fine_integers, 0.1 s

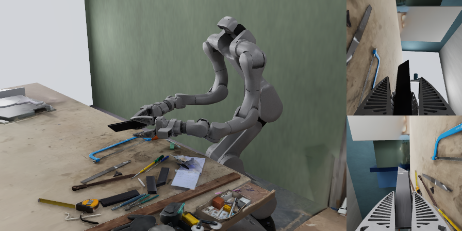R 586 108 180, 83 56 -8, -9 0 -100, 44. L 601 160 182, 82 -56 -8, 8 -2 100, 75. Camera 974 1751 835, -32 -88 -34, -94 34 0
58644,10807,17995,-14783,8302,-7015,4359,60063,15986,18233,14910,8170,7153,7522

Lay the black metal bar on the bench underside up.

58670,10853,18244,-14762,8244,-7038,0,62022,14886,18341,14698,8361,7034,7510
